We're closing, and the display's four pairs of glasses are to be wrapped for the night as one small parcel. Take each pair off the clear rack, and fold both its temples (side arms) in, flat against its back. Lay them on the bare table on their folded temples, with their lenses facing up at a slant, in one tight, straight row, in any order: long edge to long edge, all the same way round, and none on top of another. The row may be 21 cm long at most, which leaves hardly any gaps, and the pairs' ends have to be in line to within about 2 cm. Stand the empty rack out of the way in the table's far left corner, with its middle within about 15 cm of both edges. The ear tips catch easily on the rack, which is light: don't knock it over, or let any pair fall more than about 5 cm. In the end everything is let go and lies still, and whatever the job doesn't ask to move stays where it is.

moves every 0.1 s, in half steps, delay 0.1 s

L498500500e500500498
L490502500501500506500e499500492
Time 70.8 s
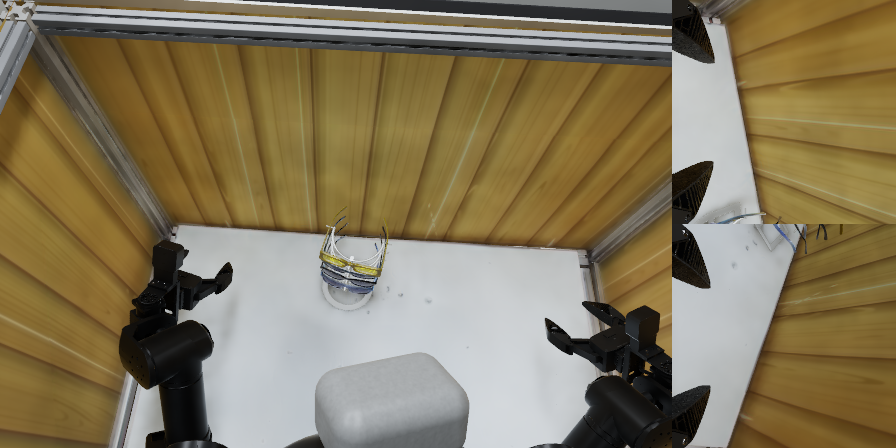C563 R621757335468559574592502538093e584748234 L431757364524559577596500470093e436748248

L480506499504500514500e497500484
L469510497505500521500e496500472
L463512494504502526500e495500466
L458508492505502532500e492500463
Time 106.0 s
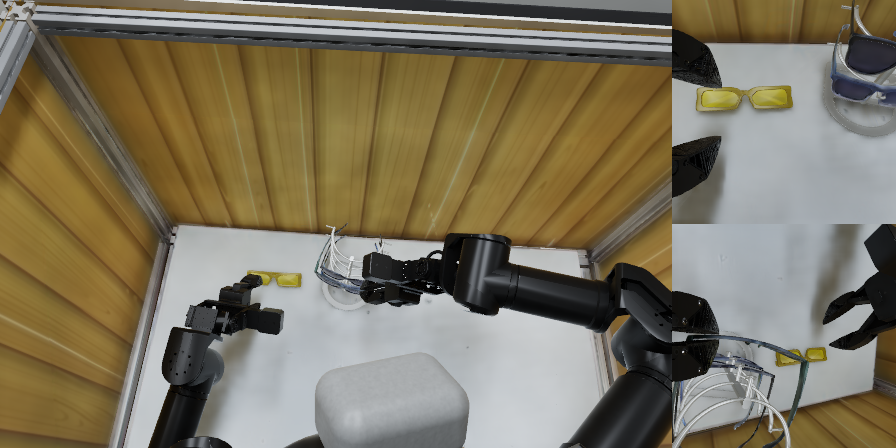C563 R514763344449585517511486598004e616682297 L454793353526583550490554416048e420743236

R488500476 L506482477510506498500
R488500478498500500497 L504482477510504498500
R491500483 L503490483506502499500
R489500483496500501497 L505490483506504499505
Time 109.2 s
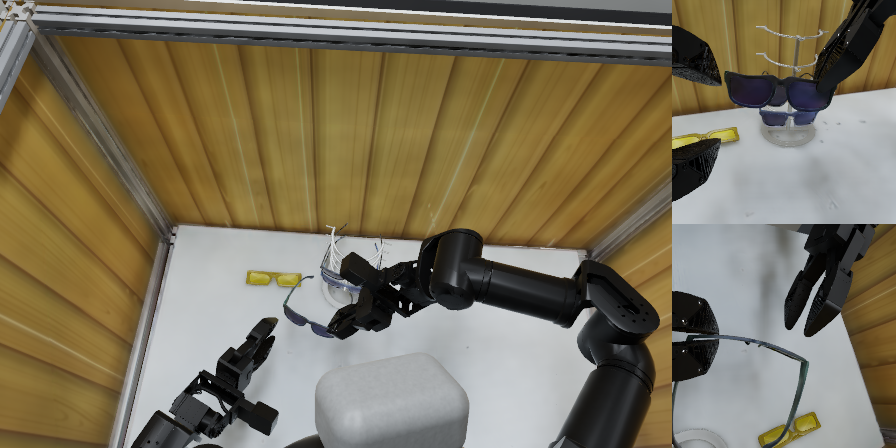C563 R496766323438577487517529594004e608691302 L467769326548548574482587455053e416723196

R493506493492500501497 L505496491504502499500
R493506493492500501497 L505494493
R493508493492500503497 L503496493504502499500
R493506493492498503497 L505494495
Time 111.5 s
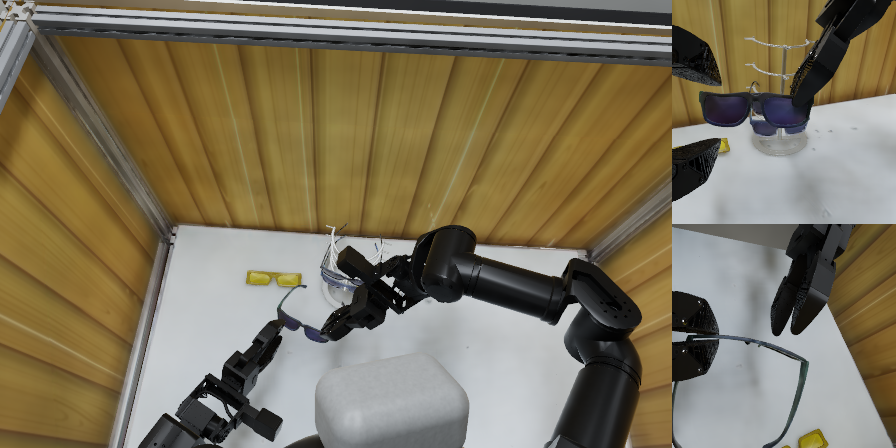C563 R492768322435572478516542589004e604694303 L471769326551542575482591462053e418723196

L508502511
L506504511
L508504513
L508506513
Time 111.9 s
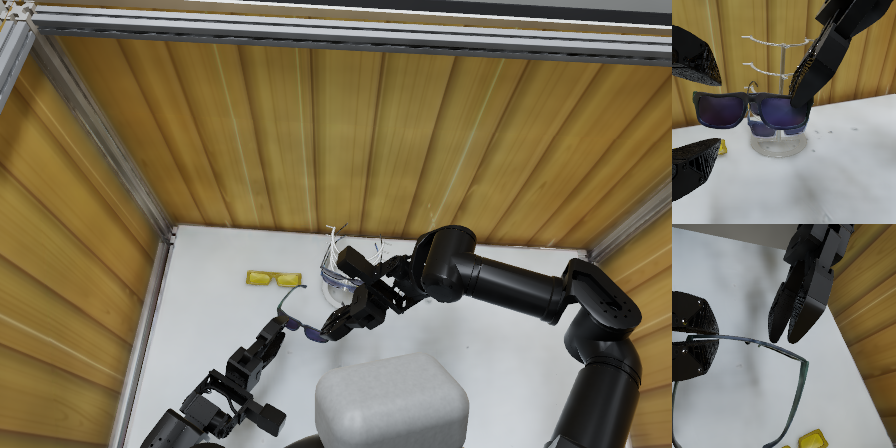C563 R492768322435572478516542589004e604694303 L473770328551542575482591462053e418726198

L508504513
L506504513
L504502510500500500475
L503500504500500500475
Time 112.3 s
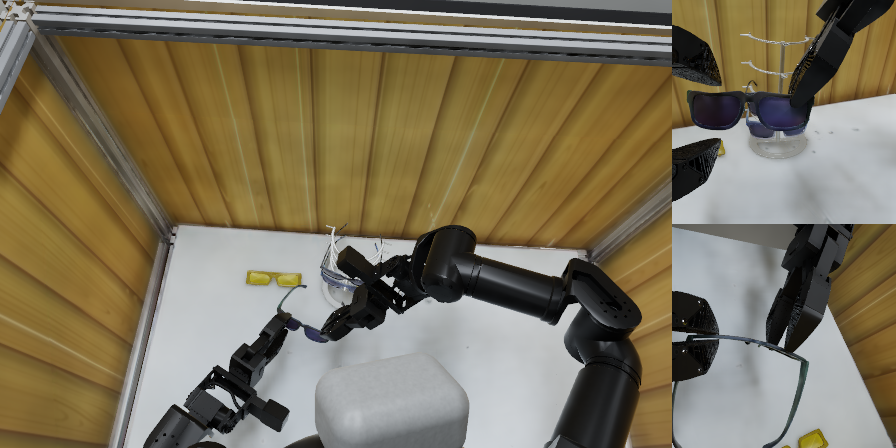C563 R492768322435572478516542589004e604694303 L474771330551542575482591462051e419727200

L502498502500500500479
L500500502500500500491
L500500502500500500490
L500500502500500500490
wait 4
R500498498500500500514
R500498498500500500509
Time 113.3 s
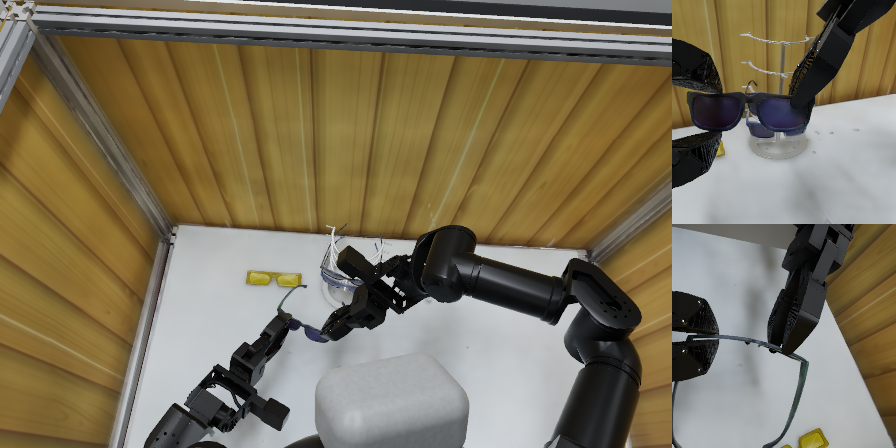C563 R492768322435572478516542589004e604694303 L474771330551542575482591462038e419728201

R500500498500500500506
hold
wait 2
R509494505 L495506497
R515486508 L487514496
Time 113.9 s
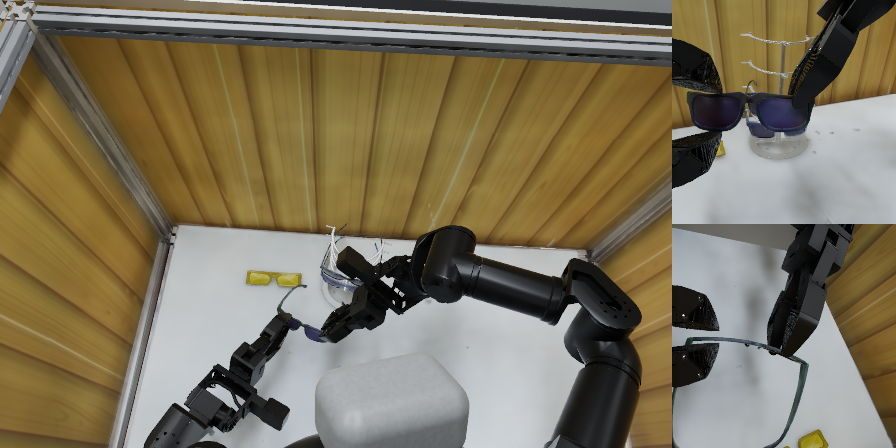C563 R492768322434572477516542589011e604694304 L474771331551542575482591462038e418728201

R524490512496500488500 L481514495
R525498516494502477500 L479510495
R512500514497502484500 L487504496
R512504512495502483495 L489502496
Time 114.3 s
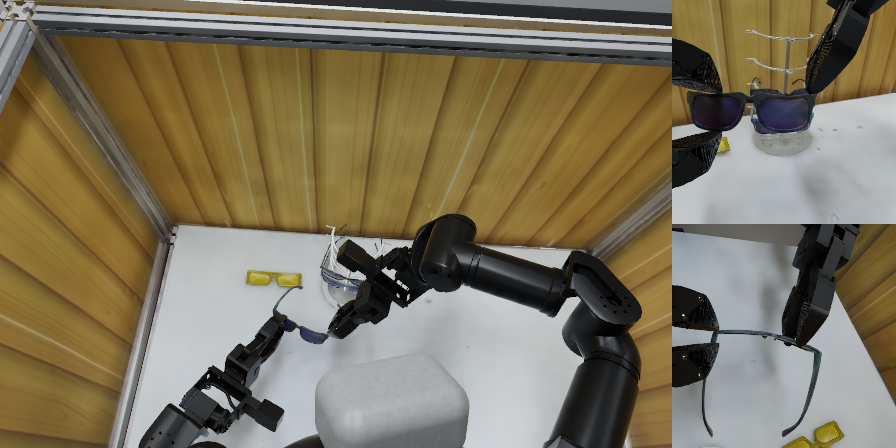C563 R496767324441577476520543588011e601690306 L471773330551542575482591462038e417727200

R522512513492502473495 L487496496
R512506514495502479500 L488496498
R508512511497502484494 L492492501
R511524506496502485500 L496484503
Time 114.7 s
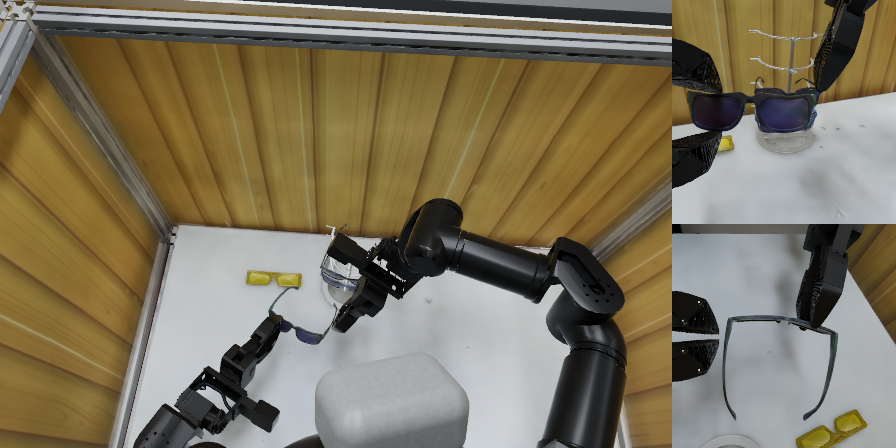C563 R499769326452584473528543586002e594687309 L469772330551542575482591462038e416726200

R498524502496500490500 L504480501
R488520502 L512482500
R483512505 L519490493
R479508507 L522496488
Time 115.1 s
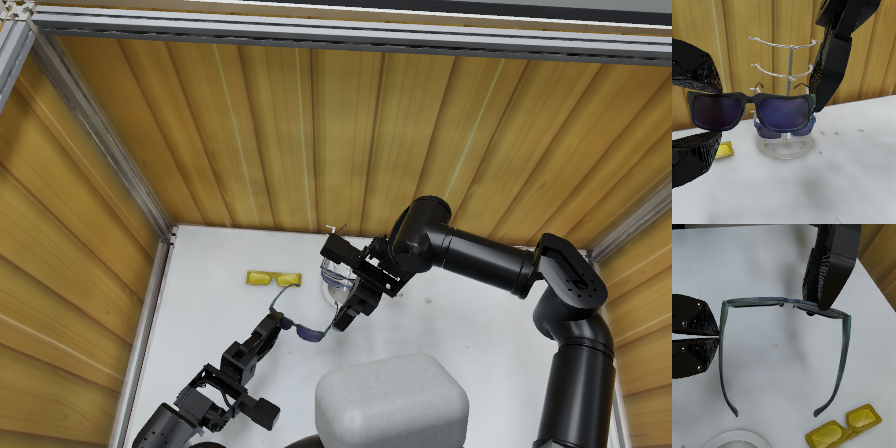C563 R498772327457586472530543585000e589687311 L470769330551542575482591462038e416726200

R475502508 L526500486
R475498506 L526502488
R476496504 L525502490
R474494502 L525502490
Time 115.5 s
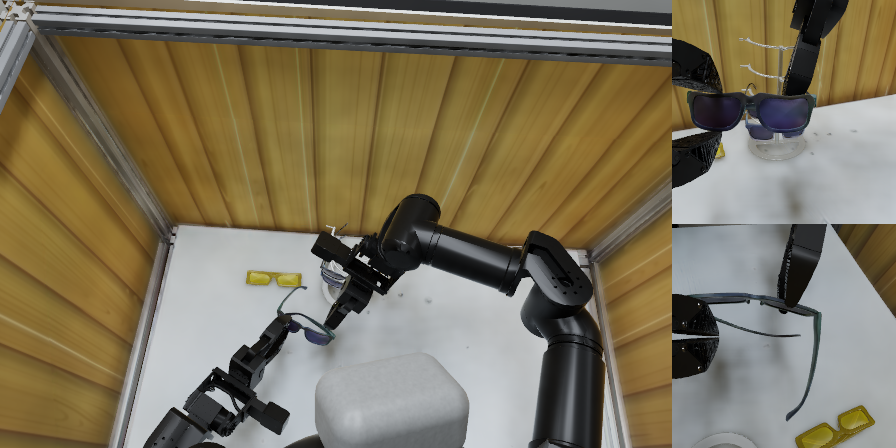C563 R494773328457586472530543585000e584688312 L475769328551542575481591462038e419726198

R477492510501502504500 L522506486
R482490517503504508500 L520510483
R485490523504506510500 L517510481
R487492520504506510500 L515510481
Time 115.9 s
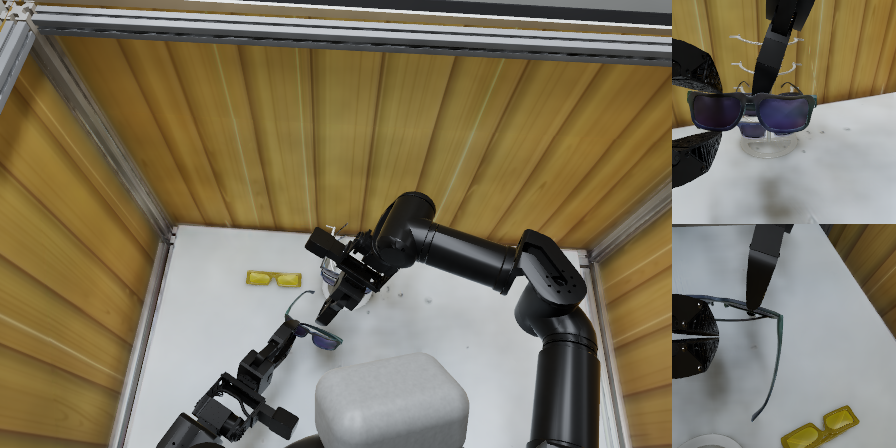C563 R490771330453585474530543585000e583688313 L479770326551542575481591462038e421726197

R485492519504506510500 L518510483
R487494518504506510500 L518510483
R482496515504506512500 L520506483
R480496513504506512500 L522504484
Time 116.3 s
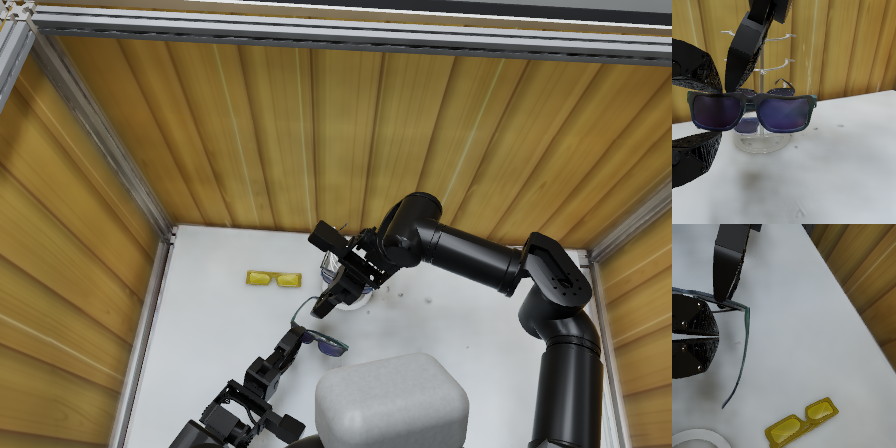C563 R486769334447582478531543585000e585689312 L482772323551542575481591462038e424726194

R479498509504504510500 L524502486
R477498510504504510500 L524500488
R477502508504506510500 L525496490
R479506505502506510500 L525494490e499496496
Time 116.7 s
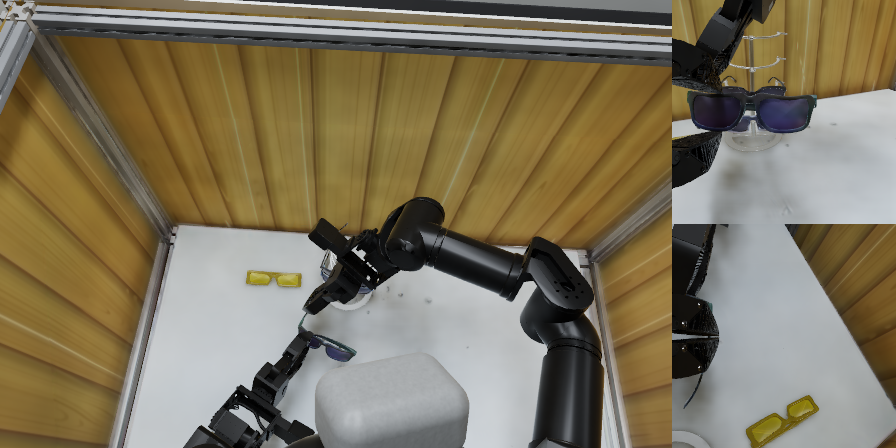C563 R482769337440578483531542585000e586692311 L487772321551542575481591462038e426726193

R486514498501502508500 L517488495e492498501
R491520493 L514482500
R504518487 L499482508
R514516486 L488486512
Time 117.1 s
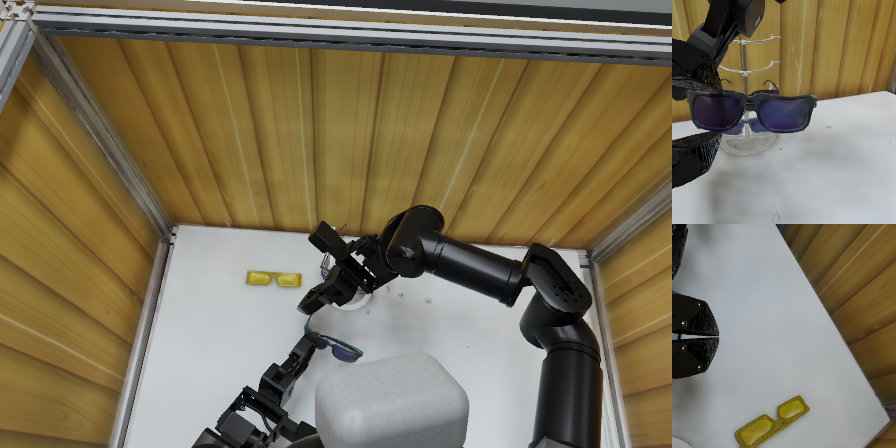C563 R479771336436576485530543585000e587695310 L490770320551542575482590461038e426725193

R522510486 L478494514
R524506486 L476496514
R523504482 L474498516
R521502478 L476500516
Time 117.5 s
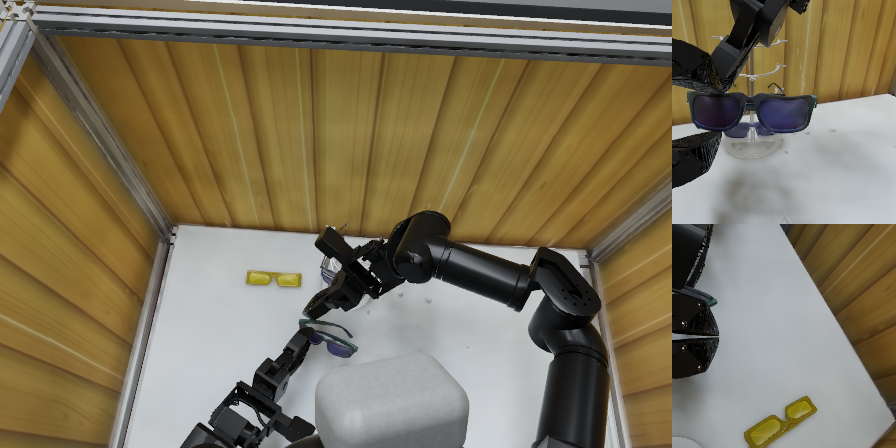C563 R483772334436576485530542585000e591696308 L486769322551542575482591461038e424726194

R521500476 L478502514
R519498477 L478500516
R517496489 L481502509
R514496500 L484504503
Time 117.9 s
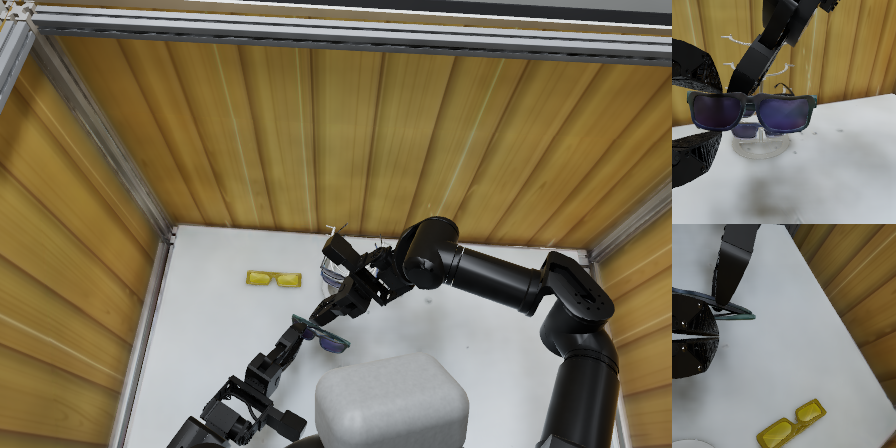C563 R486772331437576485530542585000e595696307 L482769325551542575482591461038e421726196

R513496506 L488508498
R516494510 L489510494
R518496511504500497514 L486514500496498503490
R520500513508500497514 L483520509494496503490
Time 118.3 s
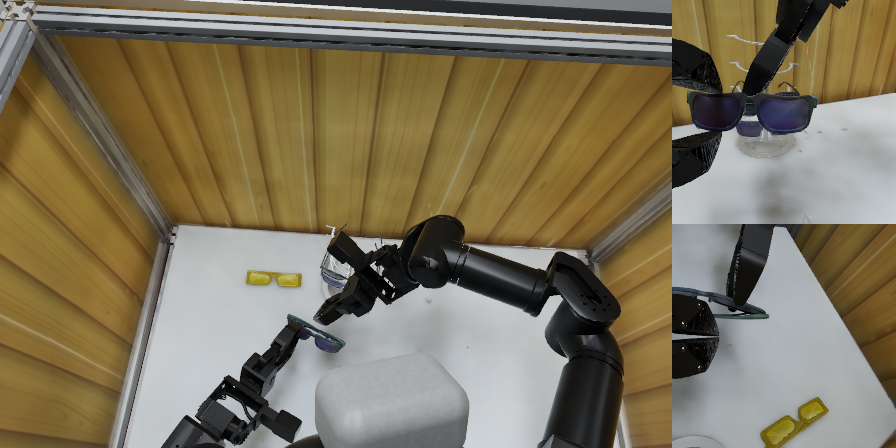C563 R489771332437576485530543585001e597695306 L480771325551542575482590461038e420726197

R518500511508498497513 L480520515494496501490
R520500509508496497506 L480518515492496501490
R518500509510496498500 L478518516492496503490
R520502509510498498500 L478518518494494503490
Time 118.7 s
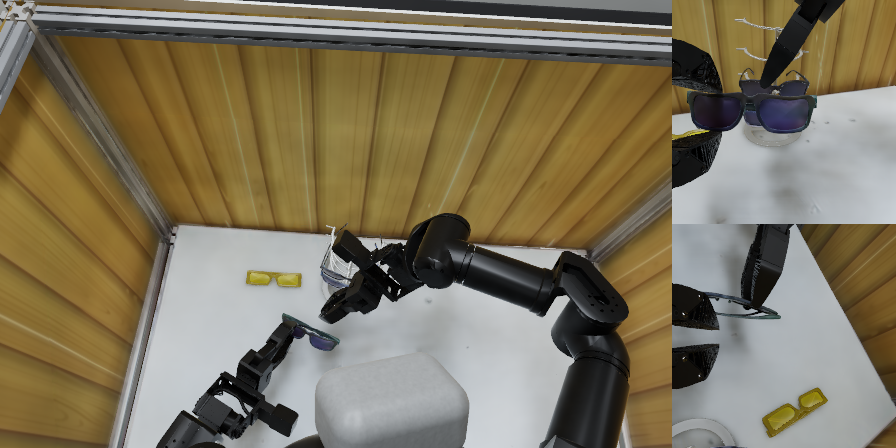C563 R492771334438578488530537588013e599694306 L476775327549547574482588456038e420727199

R519502507508498497500 L478520518494494503490
R517502507508498497500 L482518515494496501490
R518502509510496496500 L484516515494496501490
R520504509510496496500 L480518515492494501490
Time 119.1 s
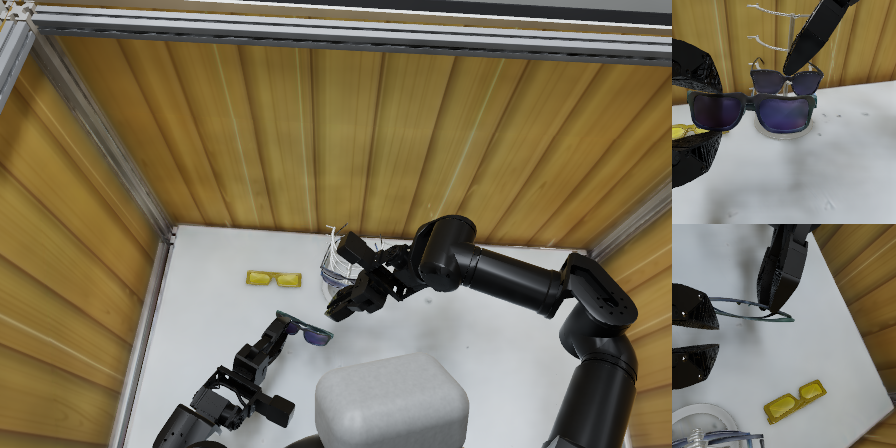C563 R496771336440579492529531591014e602692305 L473778330545551573482586452038e420729201

R520502509508498497500 L480516517492494501490
R522502509508498497500 L482516517492494501490
R522504511510496498500 L483518519492494501490
R520504509510496498500 L484518517492494501490
